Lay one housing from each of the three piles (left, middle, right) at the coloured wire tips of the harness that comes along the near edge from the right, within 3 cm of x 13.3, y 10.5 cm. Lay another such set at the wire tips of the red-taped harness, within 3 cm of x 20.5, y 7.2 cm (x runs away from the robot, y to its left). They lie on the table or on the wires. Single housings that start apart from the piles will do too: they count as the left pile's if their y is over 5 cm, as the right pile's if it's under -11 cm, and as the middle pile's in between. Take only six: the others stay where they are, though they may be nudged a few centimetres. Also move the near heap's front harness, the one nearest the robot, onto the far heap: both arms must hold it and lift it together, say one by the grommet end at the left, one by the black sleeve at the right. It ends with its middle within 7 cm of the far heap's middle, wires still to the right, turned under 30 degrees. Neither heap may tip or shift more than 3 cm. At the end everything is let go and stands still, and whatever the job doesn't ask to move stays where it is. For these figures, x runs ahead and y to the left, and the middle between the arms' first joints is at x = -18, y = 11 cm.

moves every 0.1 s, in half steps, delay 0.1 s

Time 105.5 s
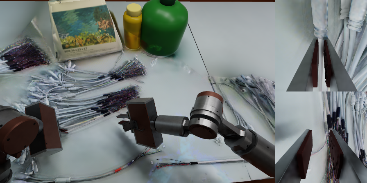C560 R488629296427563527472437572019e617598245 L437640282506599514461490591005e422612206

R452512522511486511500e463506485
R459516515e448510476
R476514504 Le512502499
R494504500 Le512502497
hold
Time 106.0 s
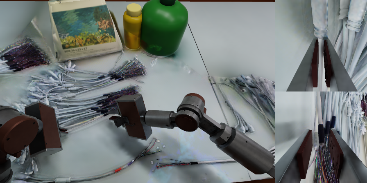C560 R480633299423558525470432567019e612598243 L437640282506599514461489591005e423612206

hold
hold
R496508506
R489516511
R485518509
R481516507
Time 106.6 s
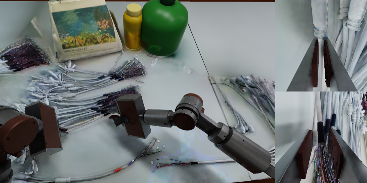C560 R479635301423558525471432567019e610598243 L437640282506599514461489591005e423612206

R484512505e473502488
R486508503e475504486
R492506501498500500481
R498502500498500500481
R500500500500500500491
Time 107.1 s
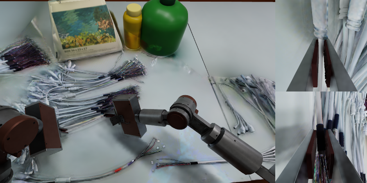C560 R476638302423558525470432567009e605598242 L437640282506599514461489592005e423611206

R500500500500500500492
R500500500500500500492
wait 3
R500484500 L498484500
R500470500 L498470500
R500456500 L500456500
R500444498 L500444502
R504436500500508502492 L499434510500508500495
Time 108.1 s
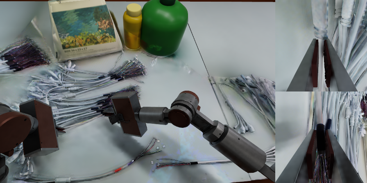C560 R476627302423559526471432567009e606596244 L437629282506599514462490592005e424608213

R508430503500514502492 L499426518500514502495
R506448529500514502492 L496444550502514502495
R502470552500516504492 L494464576502514502495
R501488562500516504492 L494482586500516502495
R499498564500516502492 L491494590500516502495
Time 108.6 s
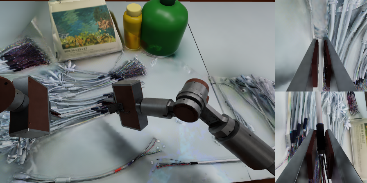C560 R477618312426557536482432571009e603593247 L436619299506599513476489596005e422598229

R499500564500516502492 L491496590500516502495e494454554
R497500564500516504492 L493494590500516502495e498450554
R497500564498516504492 L493494590502516502495
R495500564498516502492 L491496588500514502495
R495500564500516502492 L491498588500514502495
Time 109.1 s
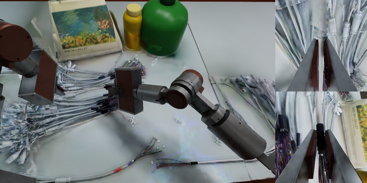C560 R477619330431556546494432573009e596587249 L434619323506599511491489599005e419583243

R493498562500516504492 L491496590500514502495
R493508564500512504492 L493502588500512502495
R491516566500510502492 L494510584502510502495
R494536552 L493530560
R493546534 L495544538
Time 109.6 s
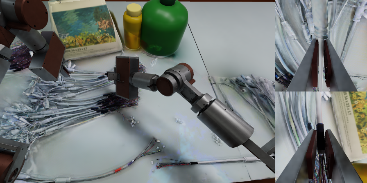C560 R476624345435555552501432573009e588581251 L432623342506599511499489599005e419569254

R495544518 L498548520
R497542508 L501542510
R498530504 L500532504
R498522500 L500522502
R498508500 L500512502
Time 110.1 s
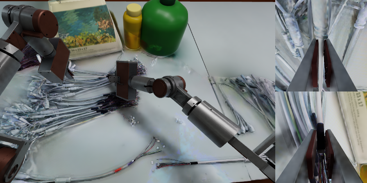C560 R475634348435555552502432574009e581577250 L431633344506599511500489599006e420567255

hold
hold
hold
R500498502500500500514
R500498500500500500512
hold
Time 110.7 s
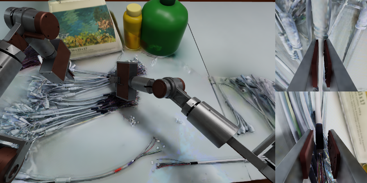C560 R475634348435555552503432574021e583579250 L431633345506599511499489599006e420567255

hold
R517488487
R534472472
R549458464 L500502500500498502495
R561452458 L500504502
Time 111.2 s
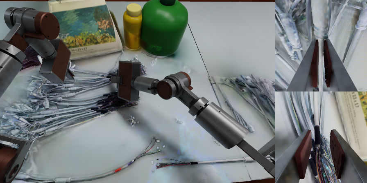C560 R482626341434555552502433574021e594585250 L431634344505599511498489599006e421566255

R559442456 L500508506500496502495
R557440458 L497508508500492504495
R547458467 L499508508500492504495
R536466475e529520486 L499508508500492504495
R519482487e511514489 L499506508500494502495
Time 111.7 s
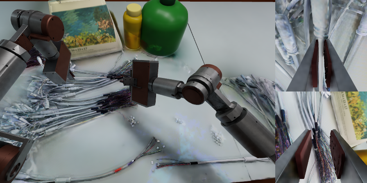C560 R494613332435555552502432574021e608593248 L431636346502599510493490599006e422565257

R506498498 L500504506500494502495
hold
hold
hold
hold
